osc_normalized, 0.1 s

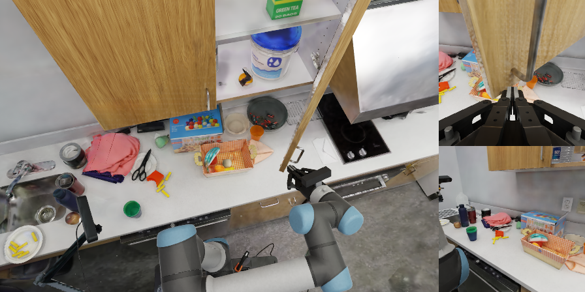R 321 -335 514, 83 14 -53, 17 -99 0, 1. Camera 6 17 1431, 46 -12 -88, -25 -97 0

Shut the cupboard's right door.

[0.122, 0.101, 0.001, 0.000, 0.001, -0.017, 1.00]
